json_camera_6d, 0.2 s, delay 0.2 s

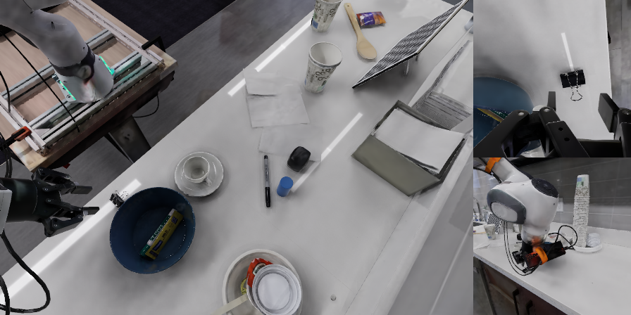R -318 93 552, 45 15 88, -49 -78 38, 48. Camera 605, 0 -45 -89
{"arm": {"position": [-0.318, 0.093, 0.552], "rotation": [-0.744, 0.607, 0.279, -0.494, -0.781, 0.383], "gripper": 0.048}}

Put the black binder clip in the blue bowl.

{"arm": {"position": [-0.315, 0.090, 0.556], "rotation": [-0.738, 0.614, 0.280, -0.496, -0.775, 0.392], "gripper": 0.047}}
